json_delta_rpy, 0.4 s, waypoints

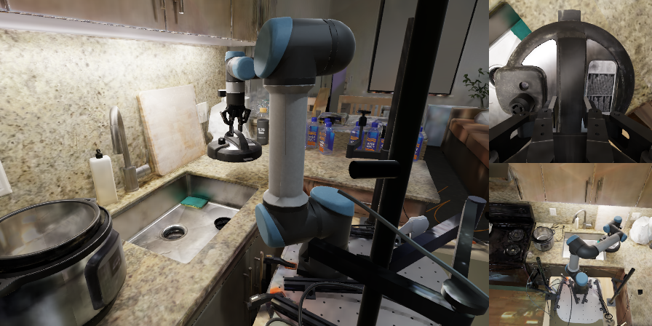R 420 -329 379, 1 0 -100, -66 -75 0, 28. Camera -6 681 661, 33 -87 -37, -93 -36 0

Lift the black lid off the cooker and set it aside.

{"arm": {"position": {"x": -1.1, "y": -129.5, "z": -78.0}, "rotation": {"roll": 0.3, "pitch": 0.3, "yaw": -1.5}, "grip": 0.00}}
